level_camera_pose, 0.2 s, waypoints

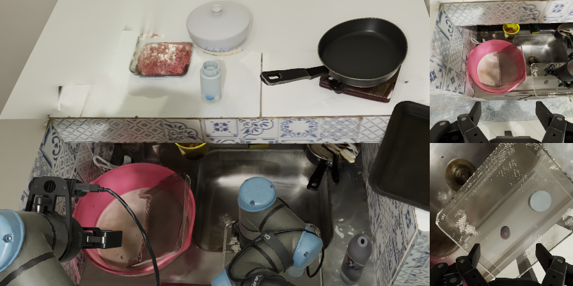R 4 1091 491, 0 100 0, 65 0 -76, 88. L -294 734 389, 6 87 49, 99 -1 -11, 87. Camera 1169, -7 78 62, 100 9 0
R501773373500600500565500424088 L427683347506587549599499489087

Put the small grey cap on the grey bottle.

R501773373500600500565500424084 L427683347506587549599499489088
